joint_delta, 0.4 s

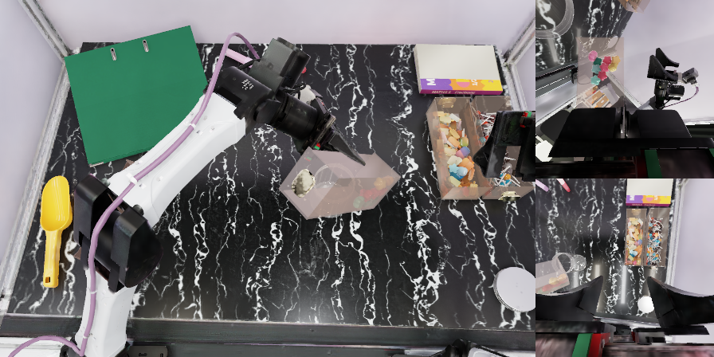R joints -18 76 75 -46 -18 -13, 334 -366 245, 71 9 -70, 6 -100 -7, 87. L joints -37 126 120 -50 52 -80, 316 -117 257, -18 -84 -51, 52 -52 68, 2. Camera 7 1 850, 41 3 -91, 3 -100 -2

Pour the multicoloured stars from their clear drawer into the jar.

L535574541483633481498
